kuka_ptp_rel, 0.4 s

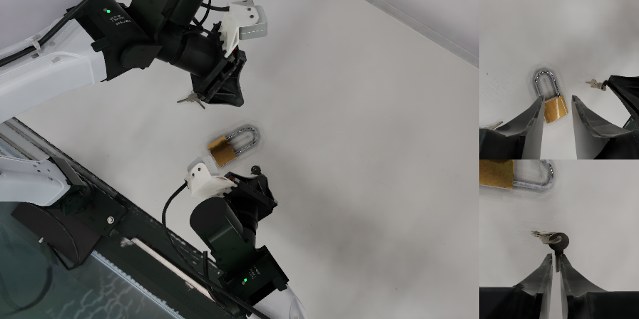R joints 69 93 49 -1 32 -27, 230 14 101, 71 38 -59, 70 -27 66, 5. L joints -14 85 65 -31 35 6, 326 131 183, 37 -69 -62, -63 -68 37, 25. Camera 142 3 749, 15 10 -98, 57 -82 1

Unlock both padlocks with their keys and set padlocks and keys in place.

R: PTP_REL {A1 -5.88, A2 -2.36, A3 -8.42, A4 15.94, A5 -7.95, A6 -20.38}
R: GRIP(0.0)
L: PTP_REL {A1 -2.07, A2 4.06, A3 1.32, A4 2.54, A5 7.75, A6 5.52}
L: GRIP(24.0)
